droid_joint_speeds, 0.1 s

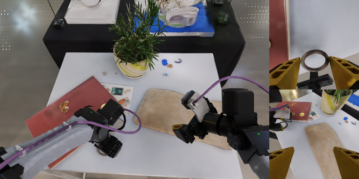R joints 8 64 47 -36 -31 -33, 273 -137 183, 45 58 -68, 79 -62 -1, 92. L joints -31 88 49 -52 0 -1, 200 139 47, -1 1 -100, -50 -86 0, 69. Camera 47 -6 728, 51 6 -86, 6 -100 -4

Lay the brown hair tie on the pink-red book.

[0.00, 0.00, 0.00, 0.00, 0.00, 0.00, 0.00, -0.01, -0.01, 0.02, -0.01, 0.00, -0.01, 0.33]
